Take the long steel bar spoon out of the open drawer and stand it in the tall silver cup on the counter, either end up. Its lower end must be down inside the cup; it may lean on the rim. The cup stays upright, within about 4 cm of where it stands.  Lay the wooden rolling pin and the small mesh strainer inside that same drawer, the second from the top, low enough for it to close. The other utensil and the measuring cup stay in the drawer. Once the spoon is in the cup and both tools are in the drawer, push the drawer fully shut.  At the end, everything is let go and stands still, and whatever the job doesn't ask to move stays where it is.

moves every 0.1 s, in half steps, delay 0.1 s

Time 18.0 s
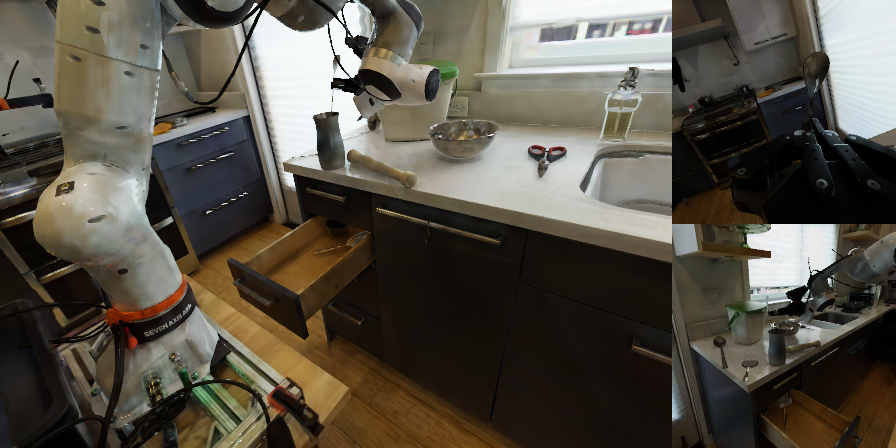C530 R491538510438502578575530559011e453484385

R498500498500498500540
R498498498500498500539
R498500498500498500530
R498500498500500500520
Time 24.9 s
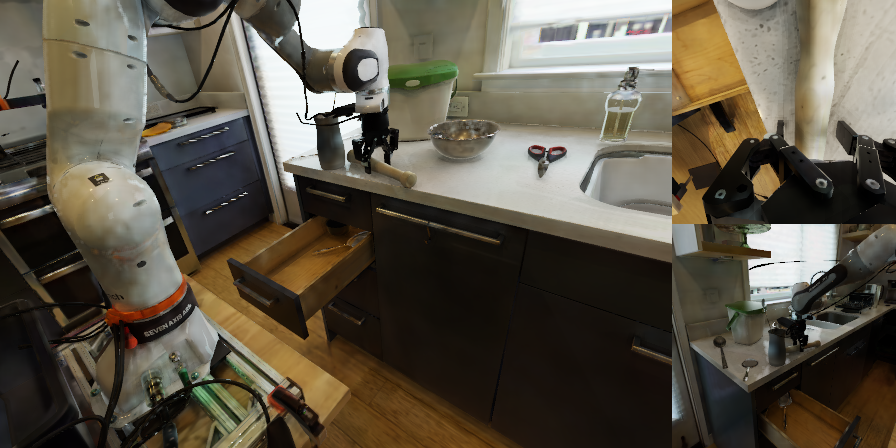C530 R517594474500600501586500550065e441480394

R498496498
hold
hold
hold
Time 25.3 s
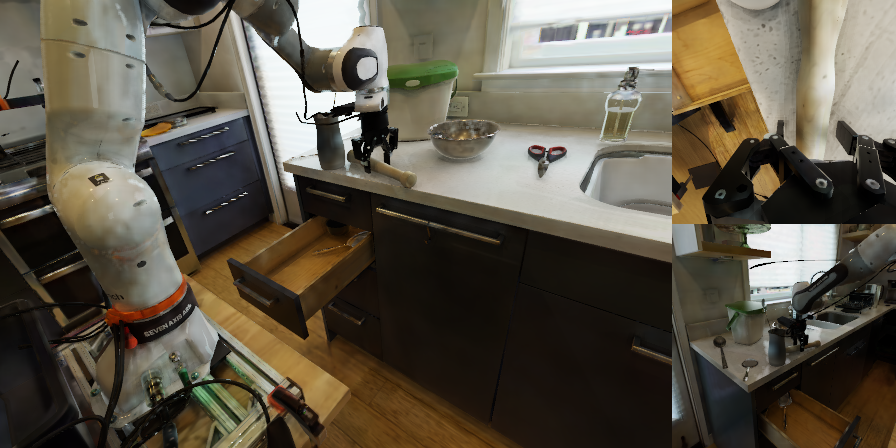C530 R517594473500600501586500550065e441480393

hold
hold
R500502502500500500460
R500502502500500500460
R500502502500500500460
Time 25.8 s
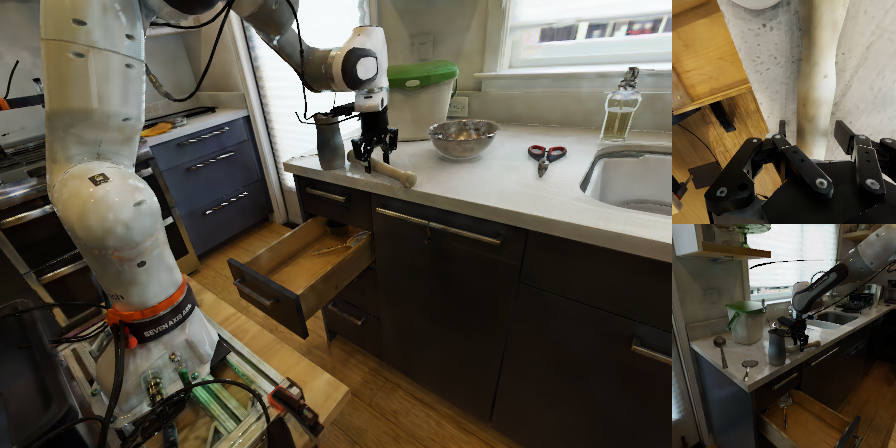C530 R517594473500600501586500550056e441480393

R502502502500500500460
R502502502500500500460
R502502500500500500466
R502502500500500500466
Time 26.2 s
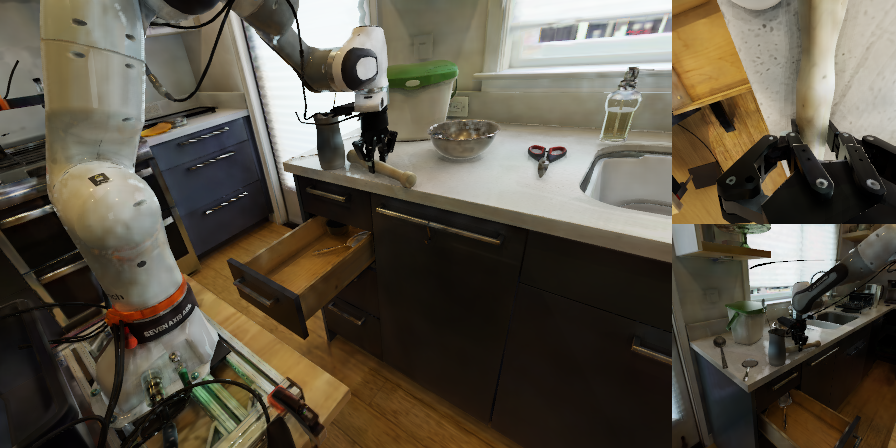C530 R517594473500600501586500550035e441480393

R504482496500500500466
R509462491
R521432472500496500490
R531404453500494502490
R523396432498486504490
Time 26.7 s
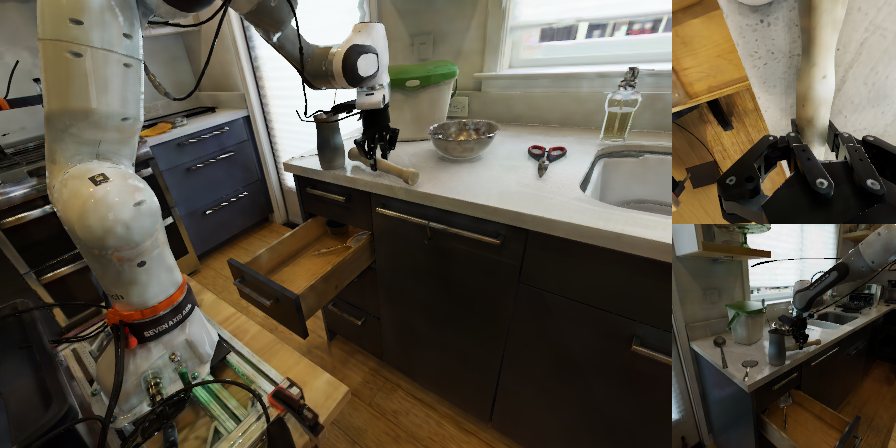C530 R519590472501600501586498551035e440479392

R510398421497478506490
R474424417499466506490
R442454416501456508490
R403480410501442508490
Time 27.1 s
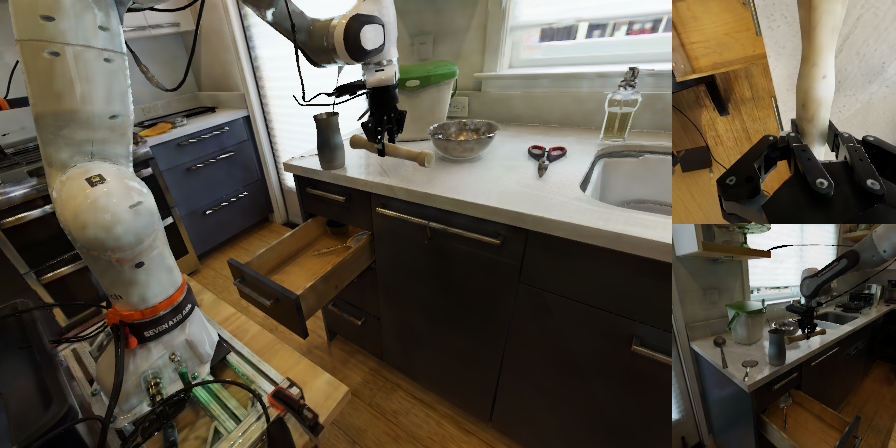C530 R522578462502600501579498562035e435474385

R379494403501434510490
R367498400503428508490
R367498400505426507490
R368506410508424503490
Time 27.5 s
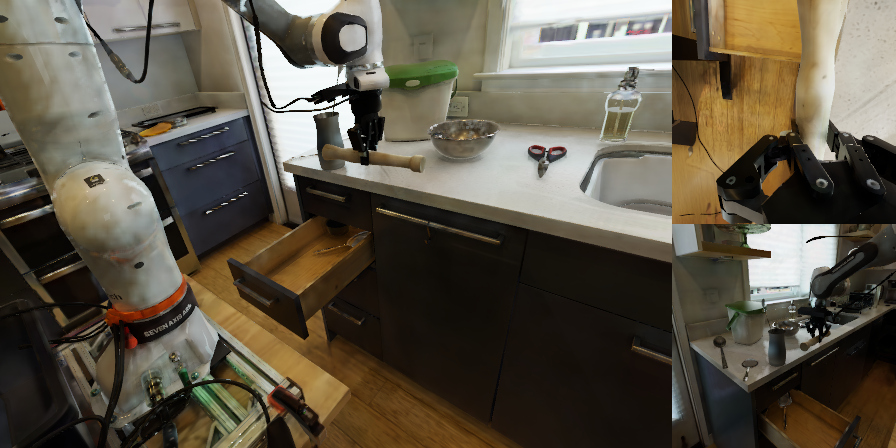C530 R508578449496600499553503585035e426468376

R369514423508424503490
R371534447506424503490
R371550467506424503490
R374572495506424501490
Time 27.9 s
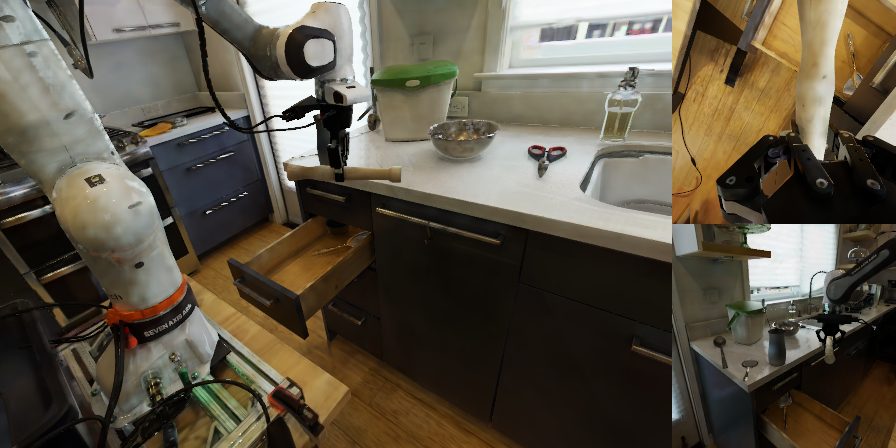C530 R489583438494600499516502599035e414465366

R378588516506424501490
R384604537504426500490
R389614549504428502490
R404620559502434502490
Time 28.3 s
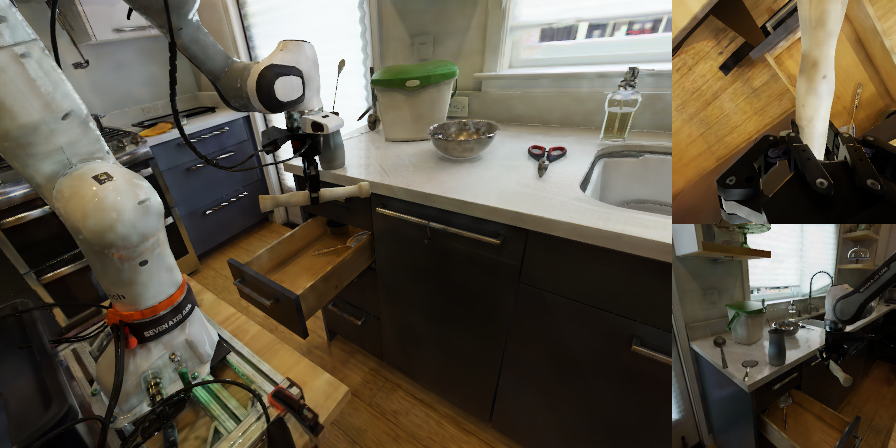C530 R470597439494600497476501597035e411464366

R419626564502438504490
R449626563500452504490
R474628562500462504490
R504628559500474502490
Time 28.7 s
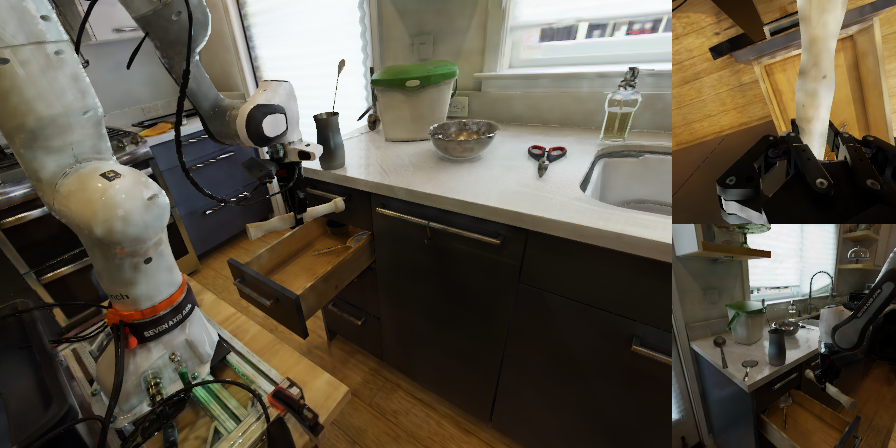C530 R456615446494600496448500586035e417467377

R524628563500482502490
R536630566500488502490
R542632566500490502490
R542638563500492500490
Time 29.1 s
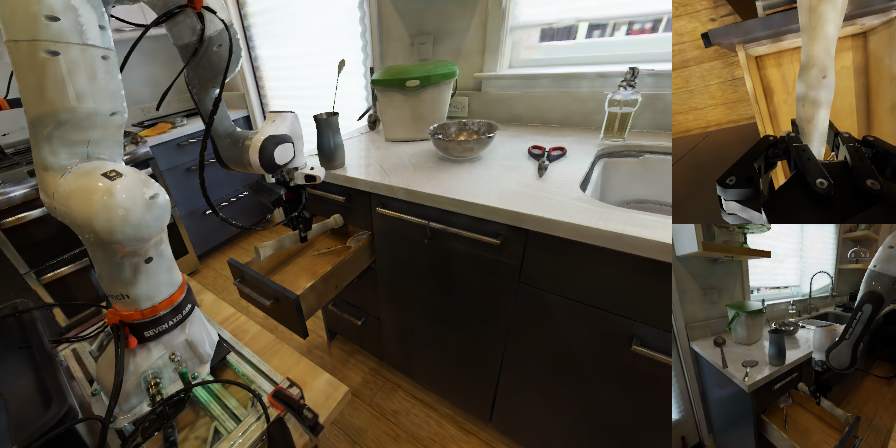C530 R457632451494600496440500580035e428475392

R539642556500494498490
R530642545502496496490
R520642536505498494490
R515628530505498494490
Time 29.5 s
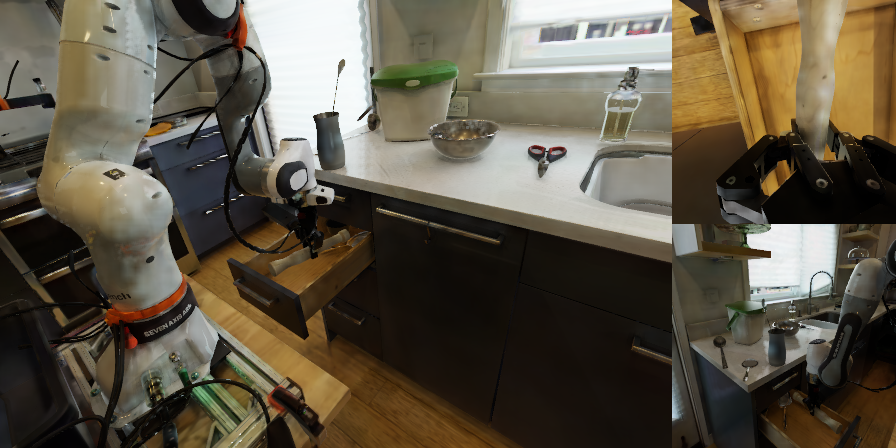C530 R460650456495600497438500578035e437487406

R512612525505500494490
R512588523505502494490
R512568523505502494490
R512542521
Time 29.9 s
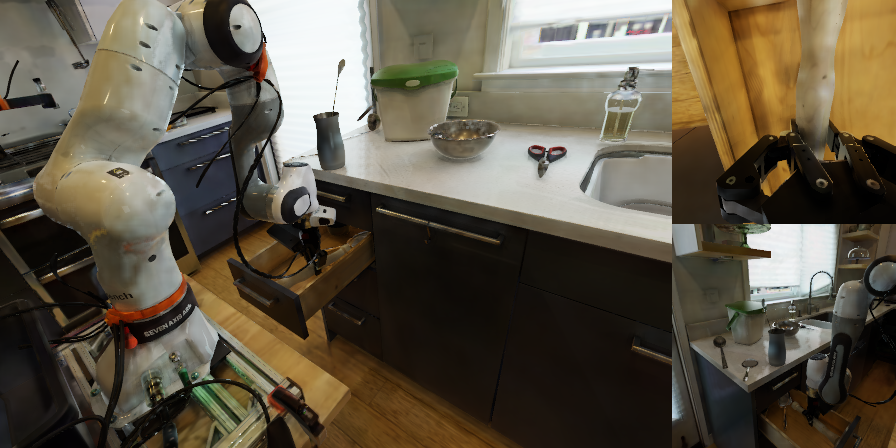C530 R461665456498600499436499577035e441499416

R510524521
R510512521
R508506519
R508506517
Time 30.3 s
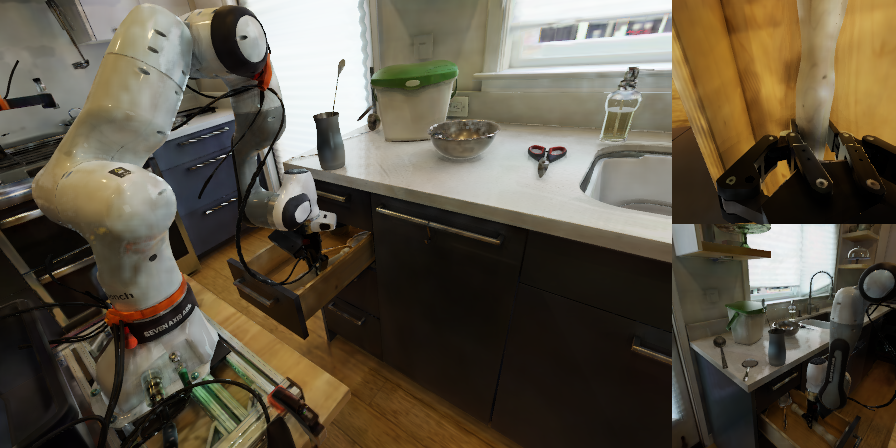C530 R461669457499600500436499577035e442503418

R505508513
R503508508
R500508502
R500504500
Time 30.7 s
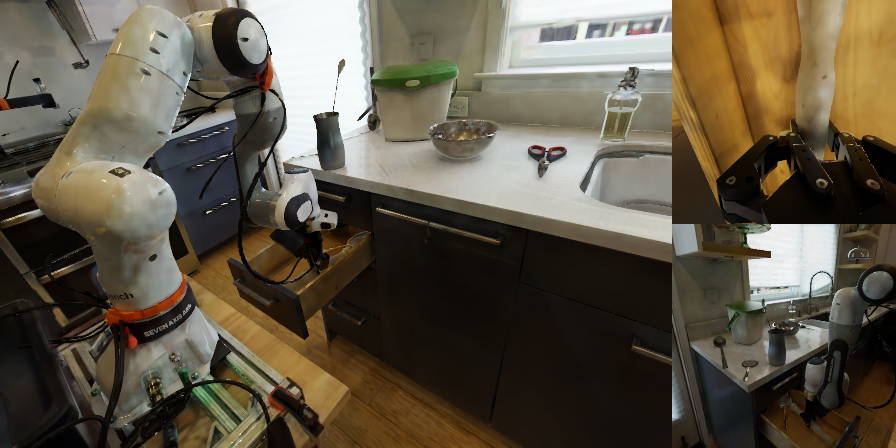C530 R462669459500600501437499578035e442503419

hold
hold
hold
R498496498
R498496498
R498496498
R498496498
R498496498
R498496498
R498496498
R498496498
R498496498
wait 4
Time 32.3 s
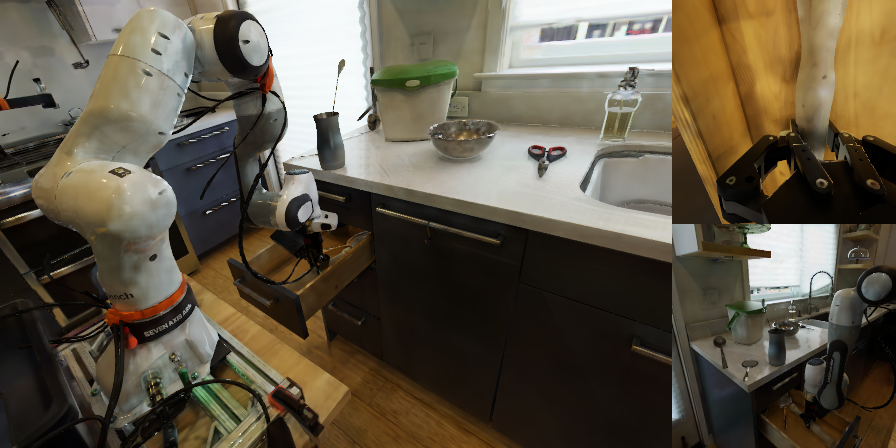C530 R462670459499600500437500578035e442504419

hold
hold
hold
hold
R498500498500500500518
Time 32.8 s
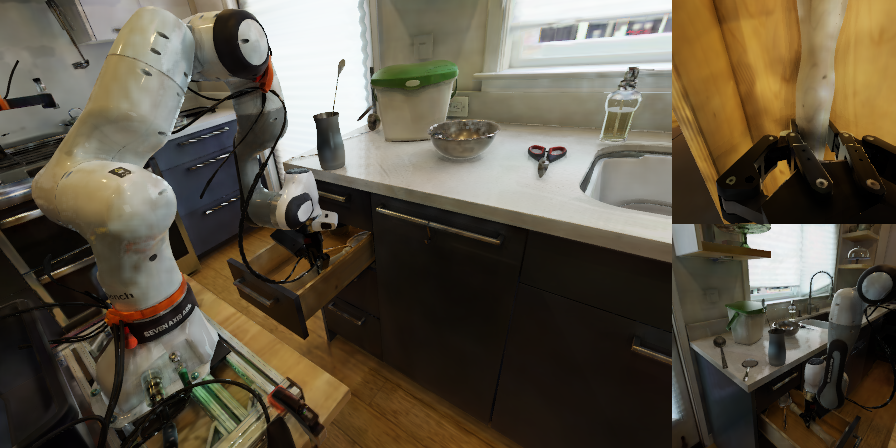C530 R462670459499600500437500578035e442504419

R498500498500500500518
R498500498500500500518
R500500498500500500509
hold
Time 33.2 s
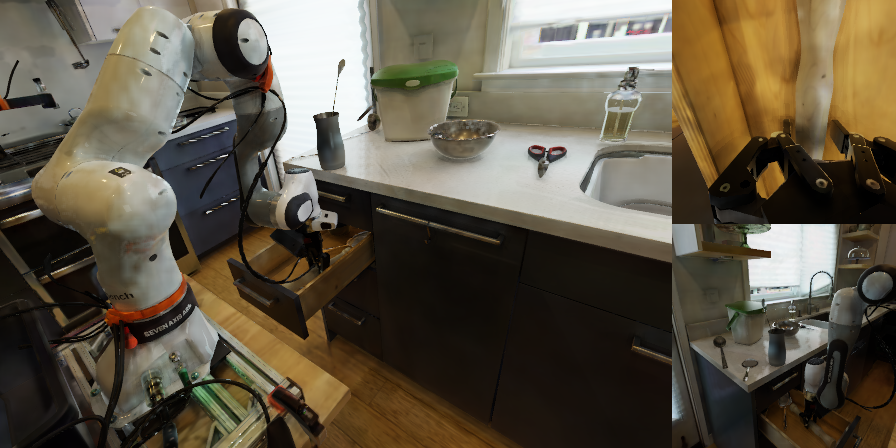C530 R462669459499600500437500578052e442503419

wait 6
R500480500
R498456500
R494416499
R490380499498502500500
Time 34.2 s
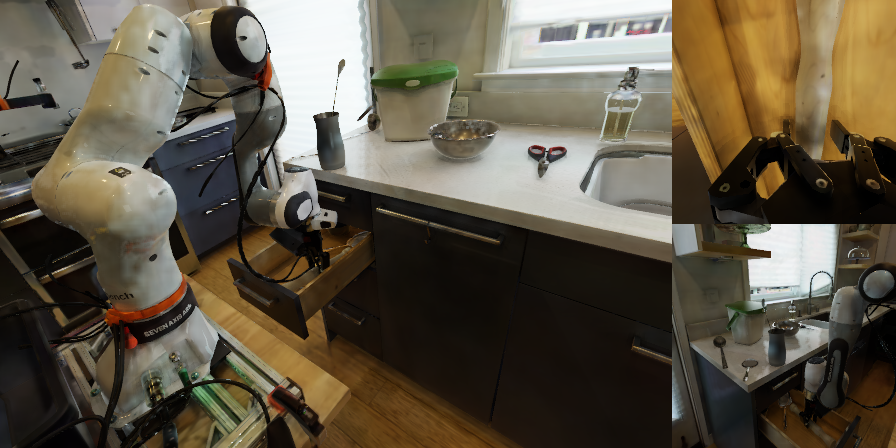C530 R462667459500600500437500578052e441501418

R475344506498508502500
R461322512500514502500
R441314524500522502500
R427314529502528502500
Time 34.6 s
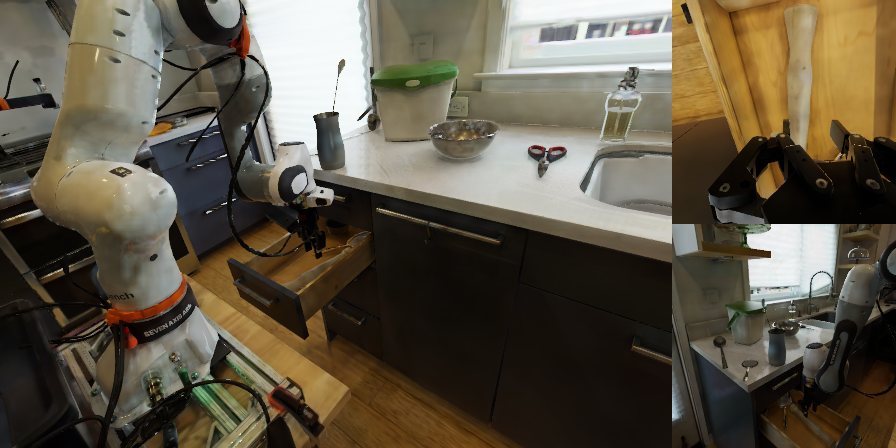C530 R461648461500600499440500580052e434487408

R420320538502532502500
R419328546502536502500
R428336559502536502500
R435342570502538502500
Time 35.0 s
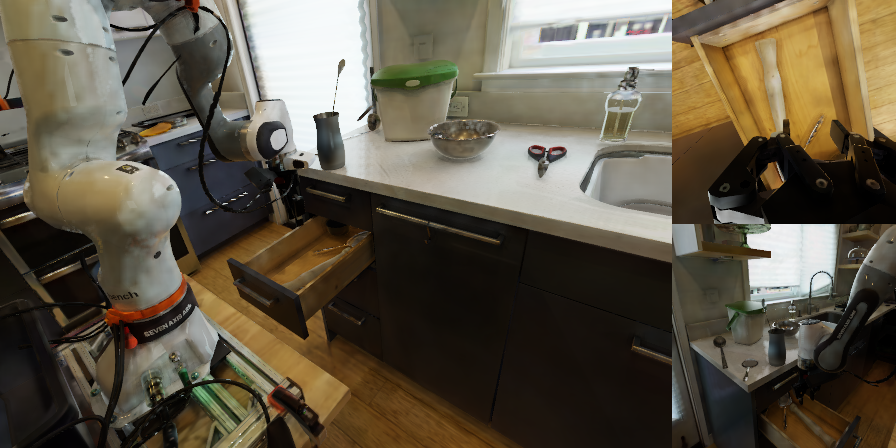C530 R451622468500600499453501588052e421473393

R445350591502538502500
R453358610502538502500
R461370629500536502500
R469380644500536504500
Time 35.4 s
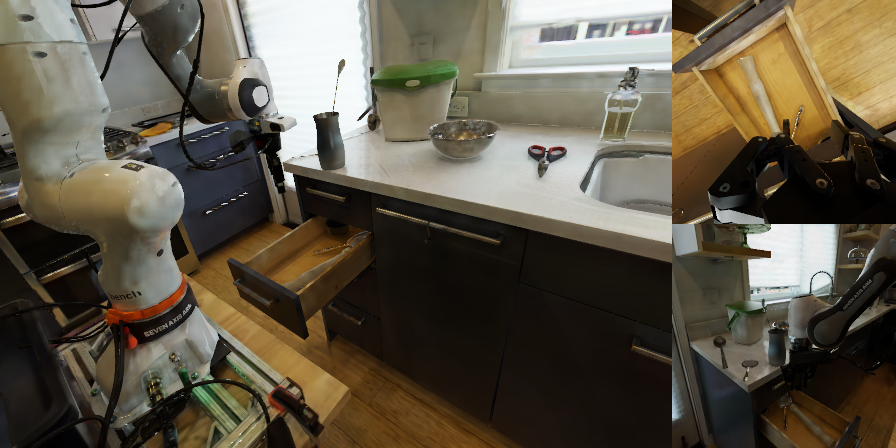C530 R443598479501600500470500595052e414468384

R490402660500532504500
R511422674500528504500
R538462681498522504500
R558494683496516504500
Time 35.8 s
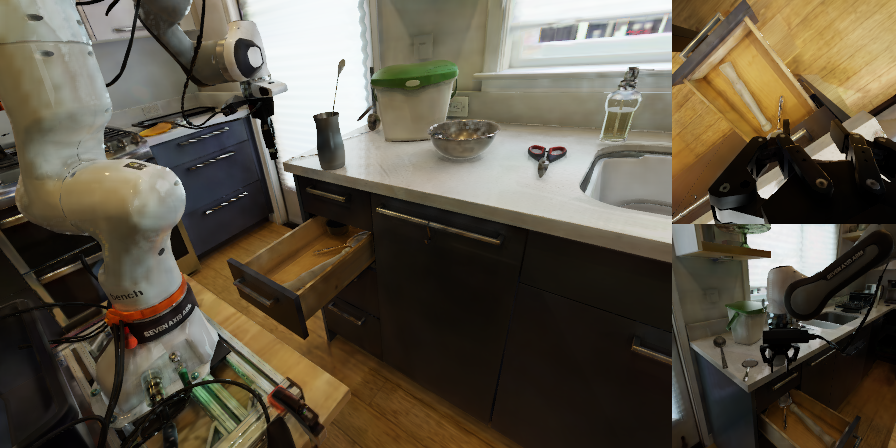C530 R442579498501600502485498599052e414470388

R572524668496510504500
R579540653496506504500
R575542630
R567538613
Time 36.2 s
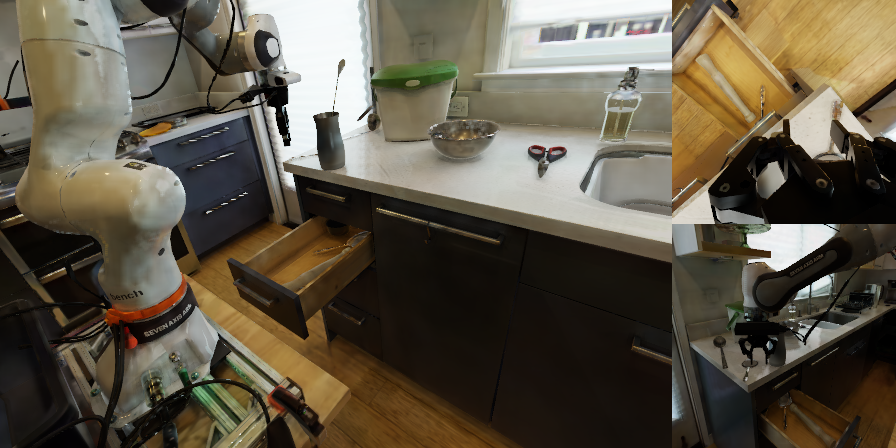C530 R451579517501600501491499600052e420479404

R551528592
R539522576
R524516557
R514514542
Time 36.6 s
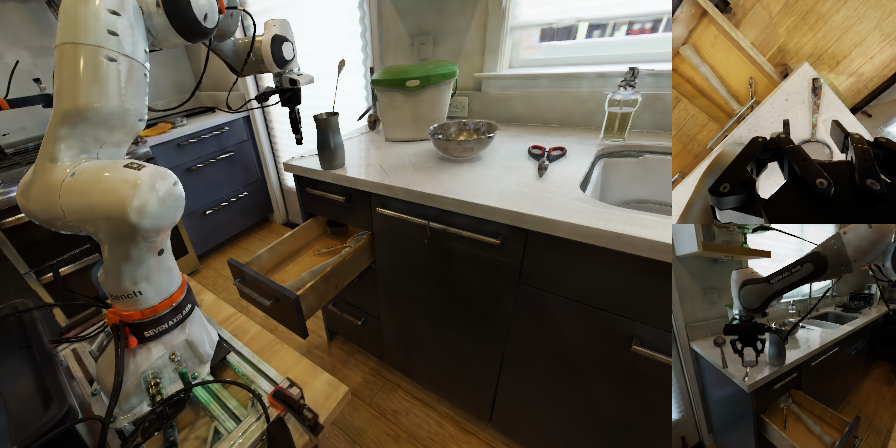C530 R458582527500600500494500600052e424488414

R507512529
R506512523
R504512521
R504512519
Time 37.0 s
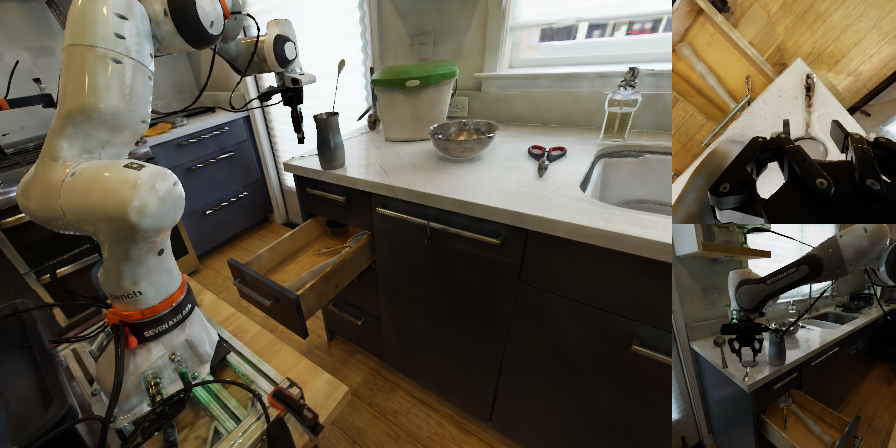C530 R459582529500600500493500600052e425490416

R504512519
R503510514
R499504510
R497498506
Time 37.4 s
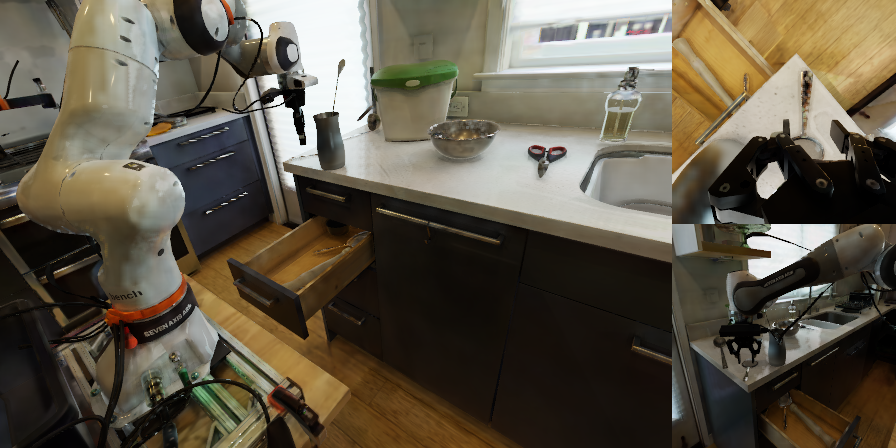C530 R460584531500600499491501600052e425493418

R494496501
R494494497
R496496496
R496498496
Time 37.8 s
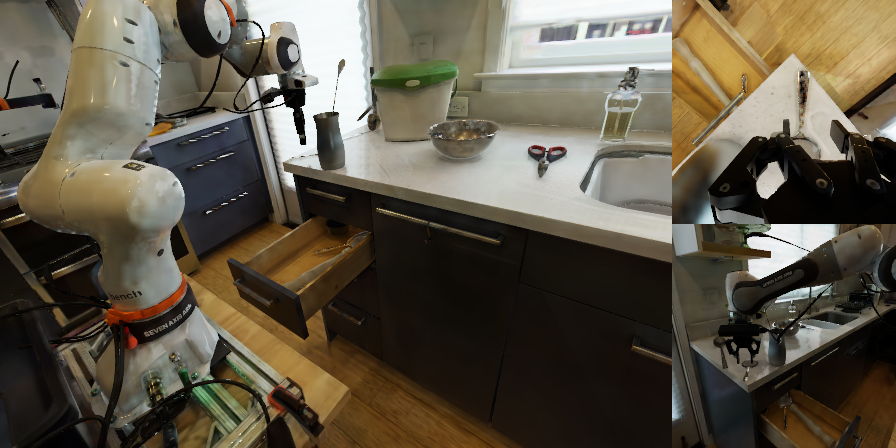C530 R460583532500600500491500600052e426493418

R499498494
R496498496
R496498496
R496498496
R496498496
R498498496
R499498494
R499498494
R499500494
R499500494
R500502496
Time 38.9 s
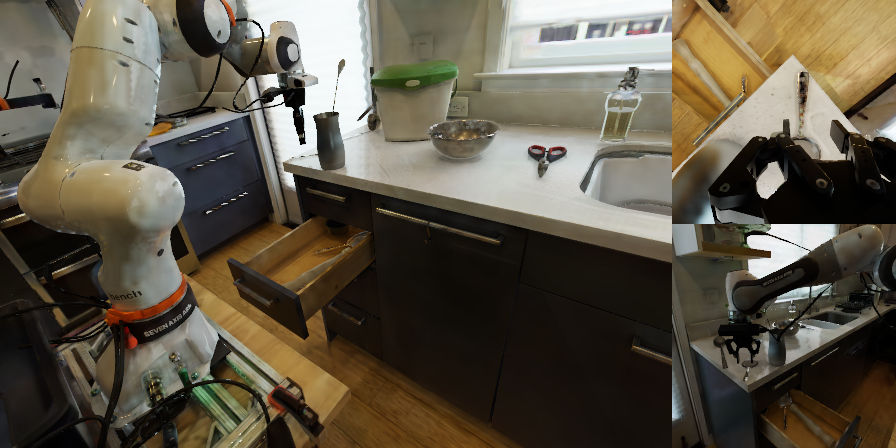C530 R459583532499600500491500600052e426493418

hold
hold
hold
hold
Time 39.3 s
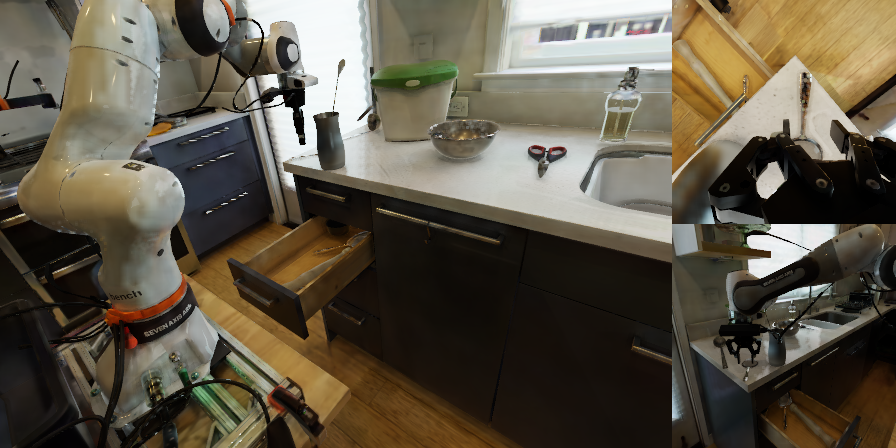C530 R459583531499600499491501600052e426493418

hold
R500520502502500500482
R500538500502500500482
R500556500502500498486
R502564504
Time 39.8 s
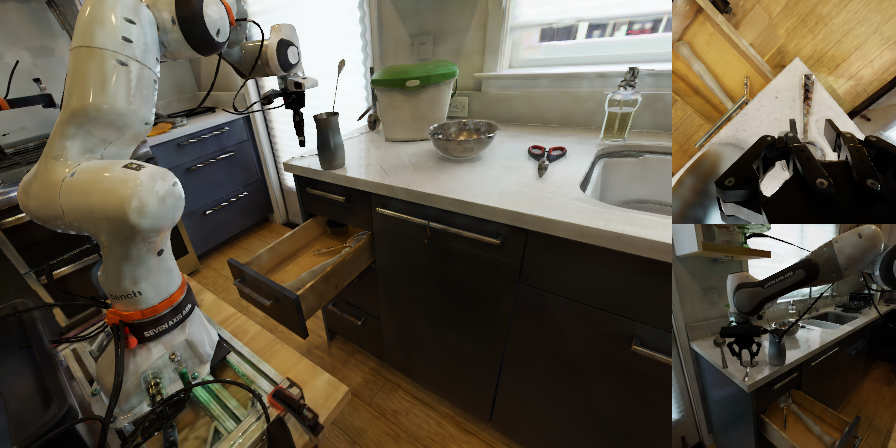C530 R459586530499600499491501600036e426493418

R503558508
R505550513
R507538515
R508528517
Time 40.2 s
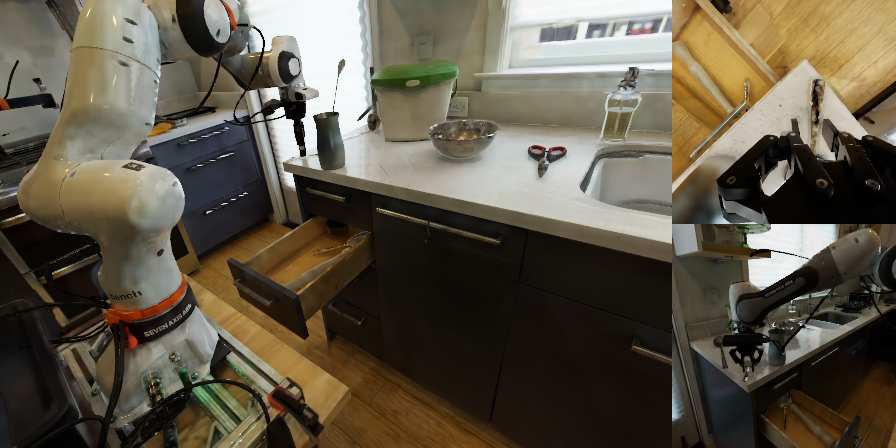C530 R458593529498600498491501600034e426493418

R508522517
R508518519
R508518519
R508520519
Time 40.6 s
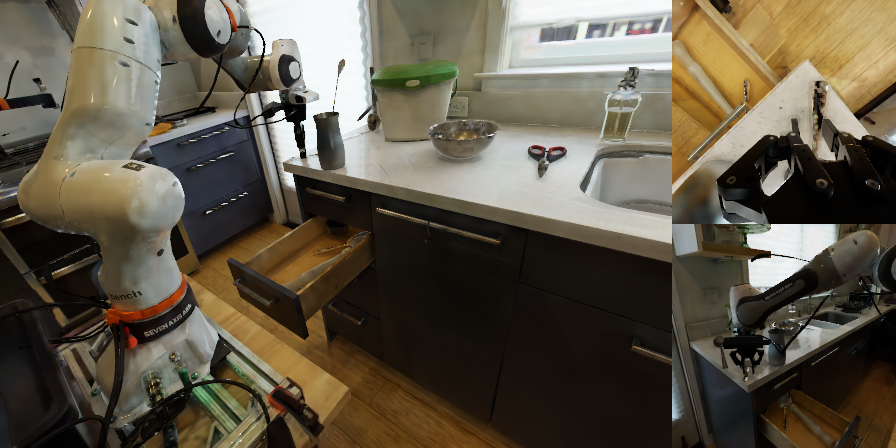C530 R458594528498600498491501600034e426494418

R508520519
R508518519
R508516519
R508516519
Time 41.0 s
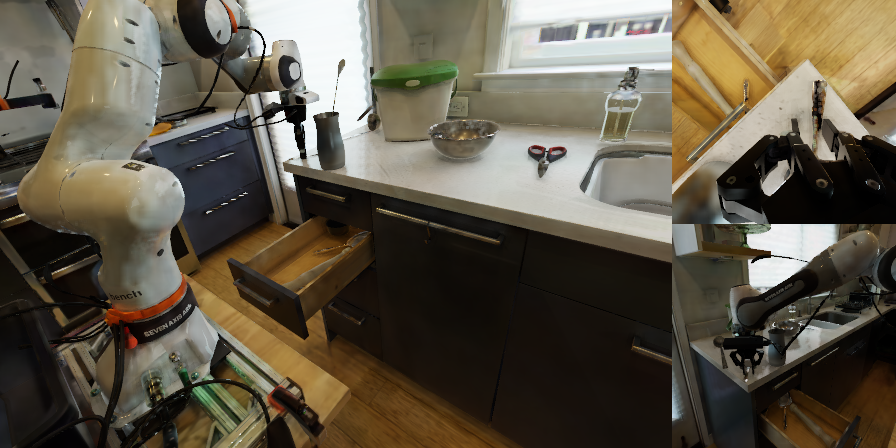C530 R458595529498600499491501600034e426494419

R509514515
R507510513
R505510509
R505510507
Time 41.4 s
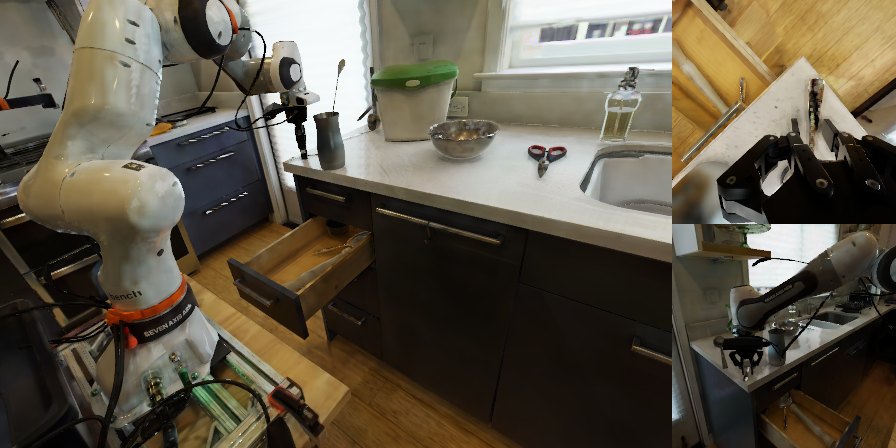C530 R459595530499600500491500600034e426494419

R503510506
R503510506
R502510504
R502510502
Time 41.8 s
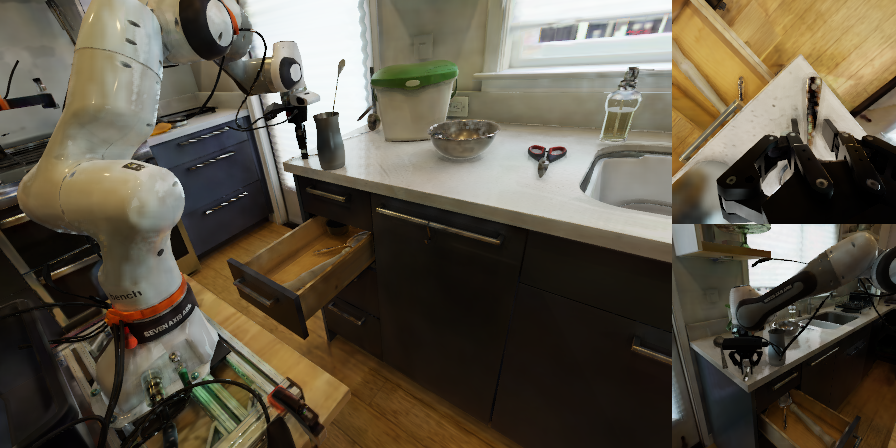C530 R459595531499600501491499600034e426495419

R500510500
R500510500
R500510500498500500466
R500510500498500500466
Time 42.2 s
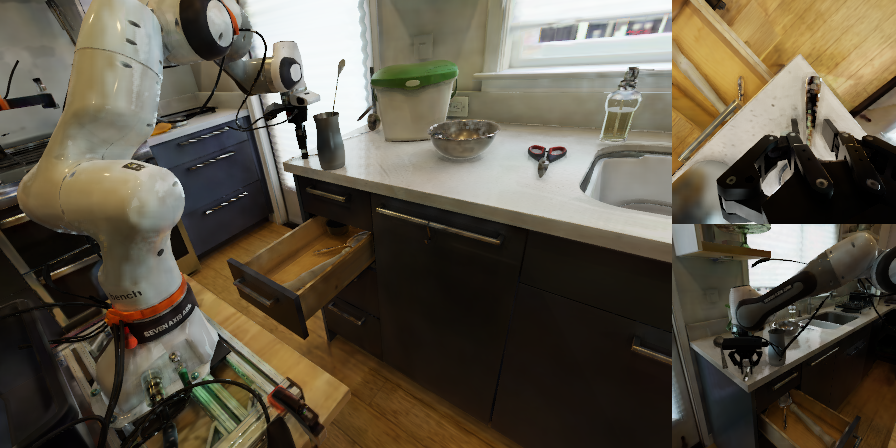C530 R459595531499600501491499600033e426495419

R500512500498500500470
R498512500498500500480
R496512500498500500484
R496512500498500500484
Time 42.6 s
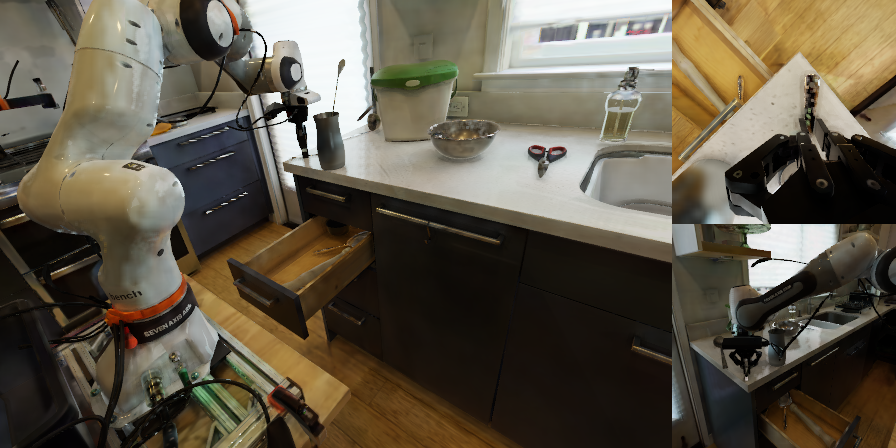C530 R460595531500600501491499600017e426495419

R496512500498500500484
R498512500
R496512500
R496512500
R496494498
R496474498
R493442491
R488410483498498500490
R470398457498492500490
R453394427496488502490
R427414384496478502490
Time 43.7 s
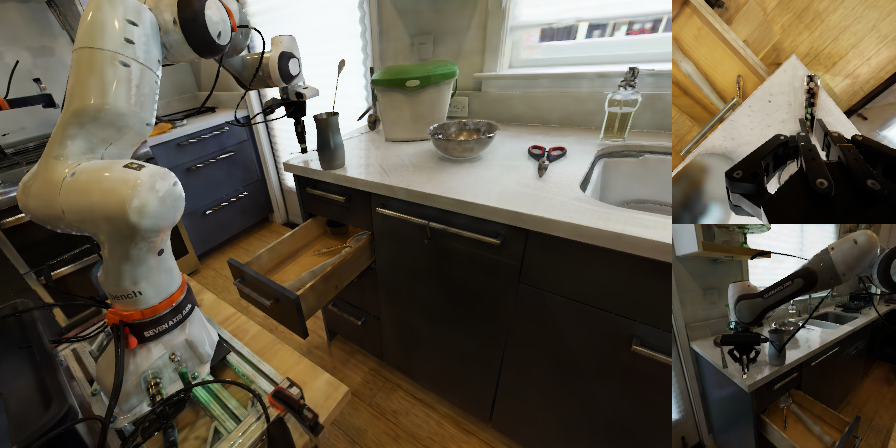C530 R459590532500600502490498599017e425493418

R405438348496472502490
R389458322496468502490
R383470309498466500490
R387488302500462498490
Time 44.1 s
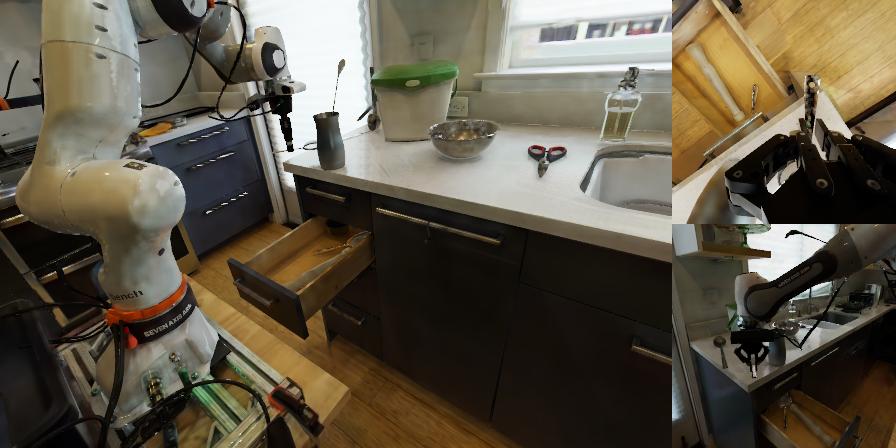C530 R447585518499600499478500598017e420482407

R396504297502460498490
R420532301504458498490
R437556307504456498490
R463584323504458498490
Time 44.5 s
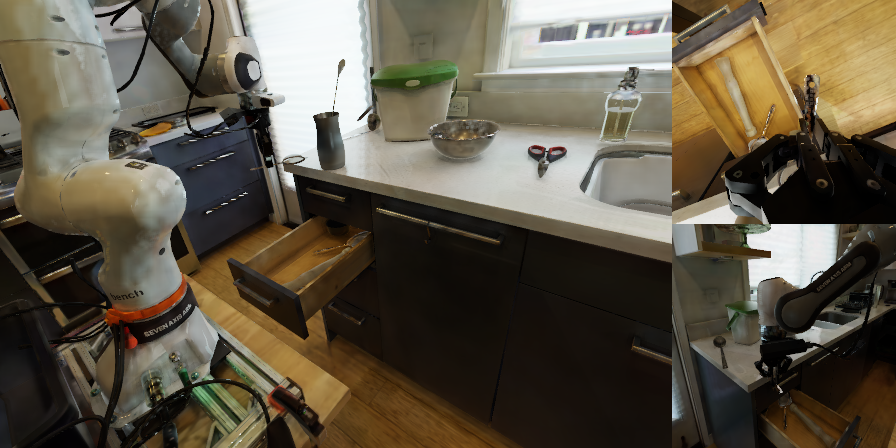C530 R433590496499600498459501591017e414472392

R482604341504460500490
R500618363504462500490
R518626379504462500490
R529630394504464500490
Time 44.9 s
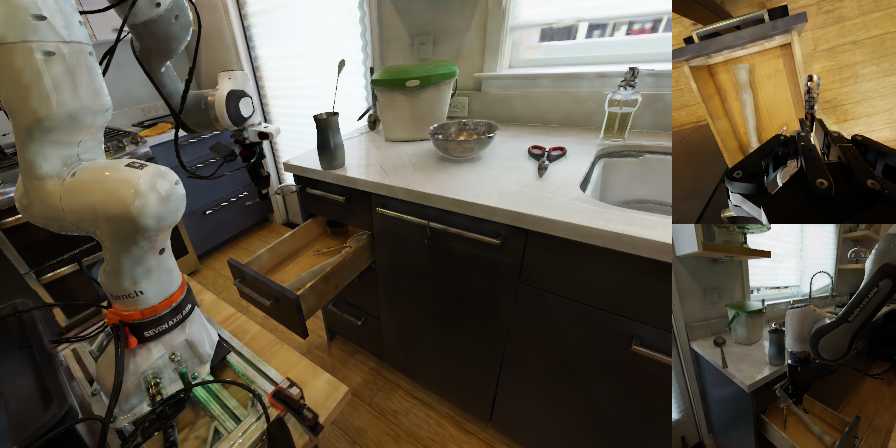C530 R430609476499600498442501581017e413469387

R533638407504466500490
R528646422502470498490
R523654436502474498490
R512654457500480500490
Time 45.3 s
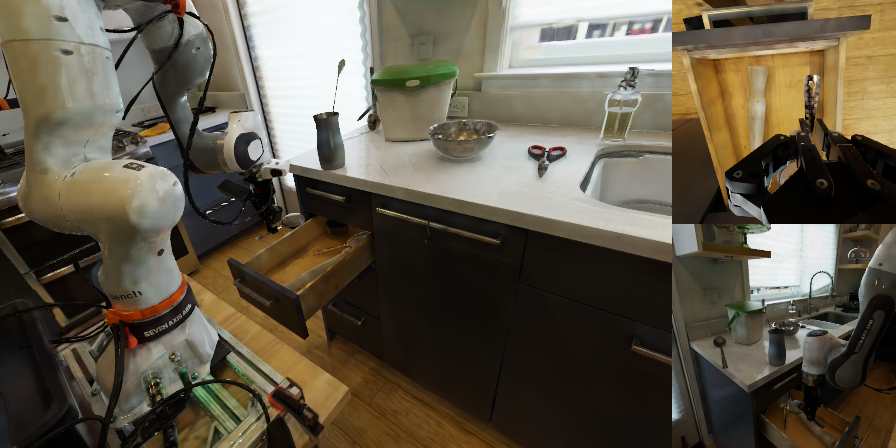C530 R434632463499600499430500571016e418475397

R505654474500486500490
R501640490502492500490
R499626506502494500490
R499604512
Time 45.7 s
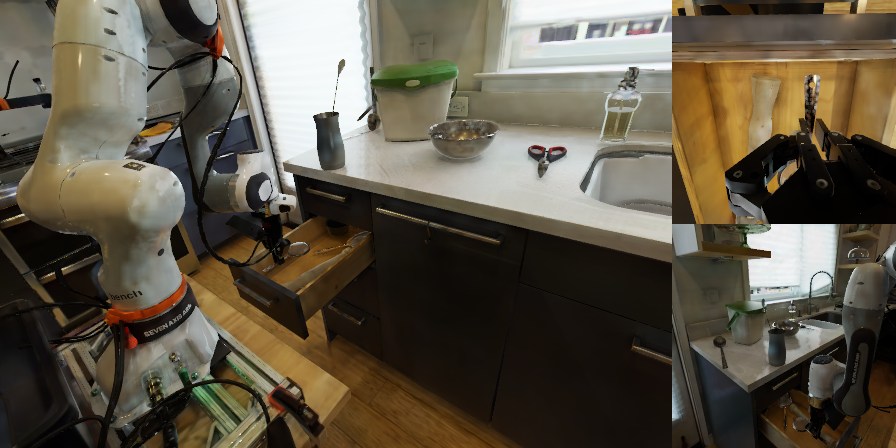C530 R434655457499600499426500568016e424489414

R498584516
R500560516
R502540516
R503516514
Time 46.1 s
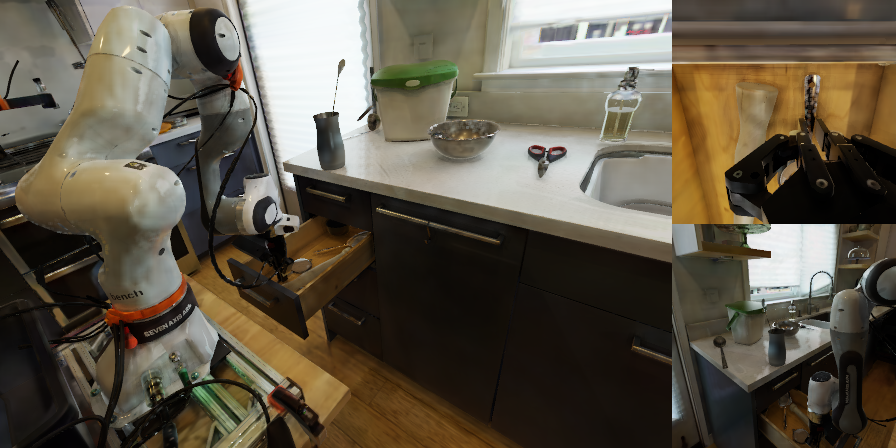C530 R434670457499600498426500567016e426501424

R503498514
R501492510
R501492510
R501492508
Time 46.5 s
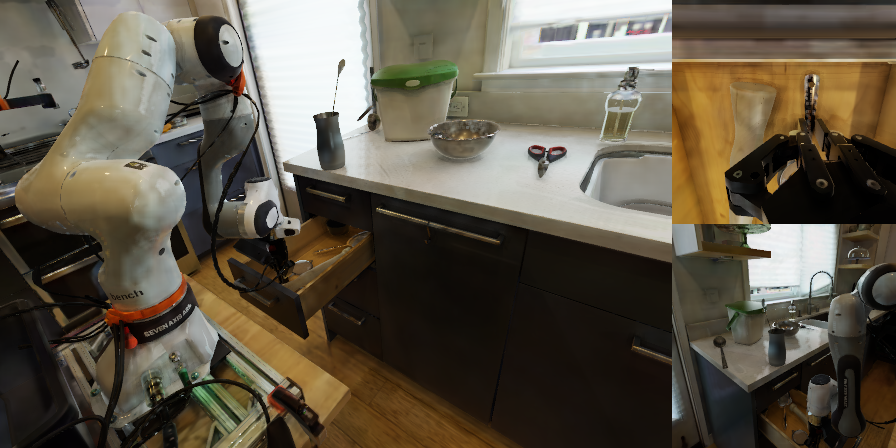C530 R434672458499600499425500567017e426504426

R501492508
R501492508
R501492508
R501492508502498498536
R501492506502498498536
R500492504500498500535
R500492502500498500525
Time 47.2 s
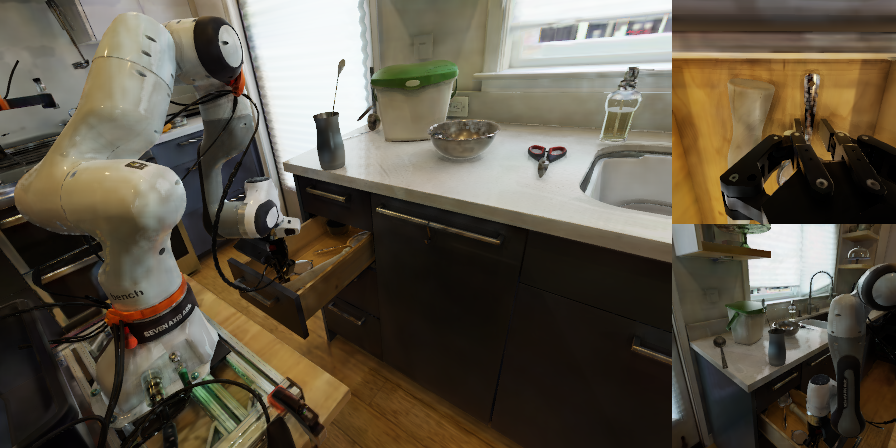C530 R434672459499600499425500566032e426504426

R500492500500500500516
R500492500500500500506
R500492498
R500492498
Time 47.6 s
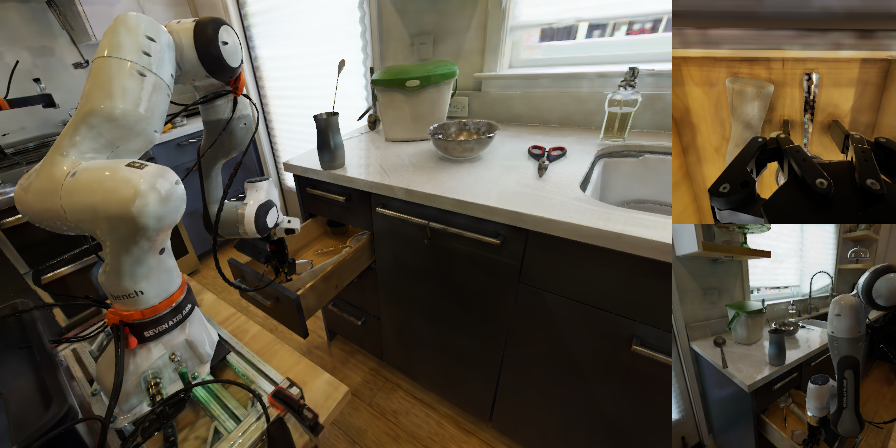C530 R434672459499600500425500566053e426504426

R500492498
R500492498
R500492498
R500492498
R498494496
R499472494
R499450492
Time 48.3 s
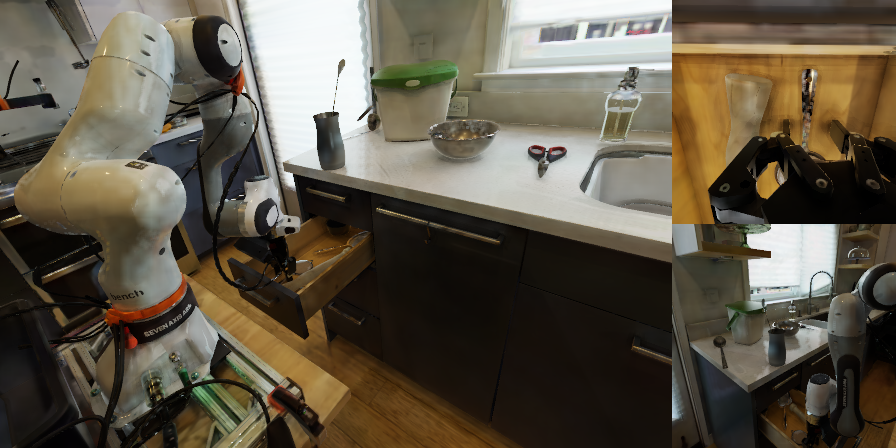C530 R434671460500600500425499566052e426503425

R499410492
R497376488
R494342475
R490320463496500504500
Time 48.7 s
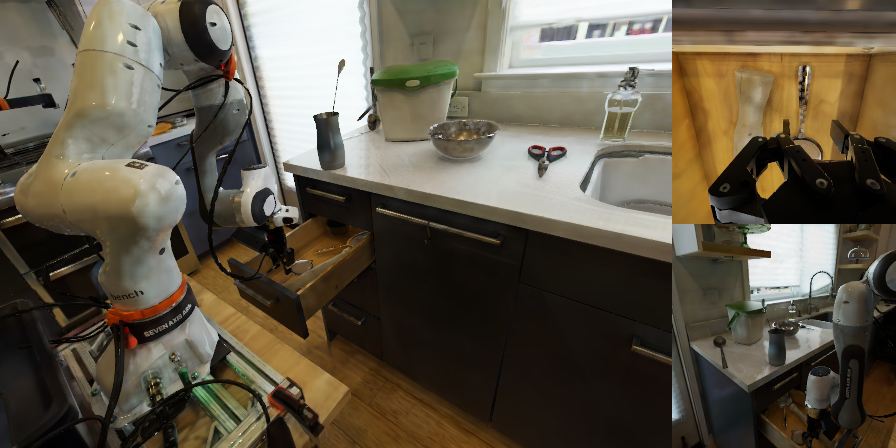C530 R435661460500600501425500566052e424494419

R480326440493500505500
R474338423493500507500
R453378389493502507500
R435414365493502507500
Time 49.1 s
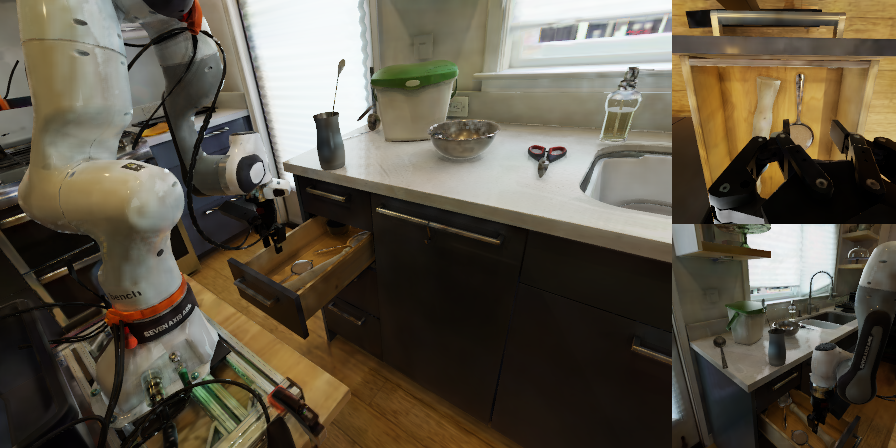C530 R432638455498600499425500566052e420476399

R419456347493500505500
R411482342493500505500
R420506359494500503500
R431526387496500504500
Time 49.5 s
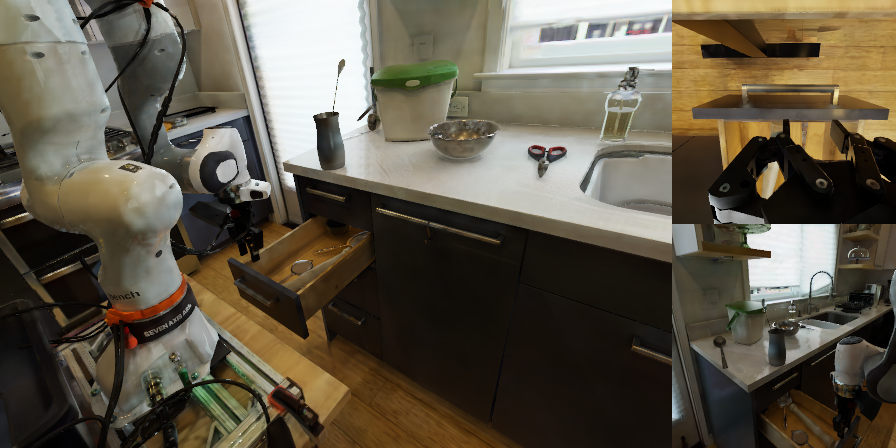C530 R420631433494600493425500566052e412468383

R458522435
R479516472
R493510491
R498508496
